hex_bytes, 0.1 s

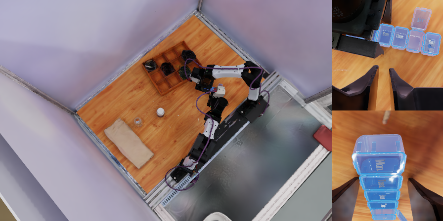R 299 1452 521, 2 100 0, 32 -1 95, 60. L 305 1369 440, 7 47 88, 100 4 -9, 10. Camera 1467, 1 97 24, 100 -1 0

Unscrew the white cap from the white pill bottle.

7EC7FC7BB8017EB8005247F979A7AF7F37B17F1C5A
